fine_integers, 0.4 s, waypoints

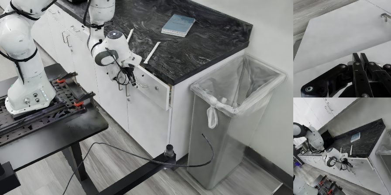R 485 -51 -131, 29 4 -96, 27 96 12, 7. Camera -127 -1060 762, 43 63 -65, 82 -57 0
48496,-5140,-13123,4146,28235,1151,728

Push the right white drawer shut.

51420,-5154,-14040,4450,27953,1018,762
